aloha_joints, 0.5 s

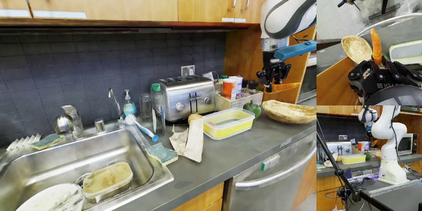R joints -11 -9 -7 -138 -17 130 11, 441 -182 182, -4 -21 -98, 31 93 -21, 33. Camera 80 531 366, 86 -38 -35, -43 -90 -6
[-0.185, -0.156, -0.118, -2.411, -0.303, 2.270, 0.193, 0.39]

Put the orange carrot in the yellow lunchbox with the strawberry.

[-0.140, -0.112, -0.020, -2.357, -0.203, 2.227, 0.743, 0.00]
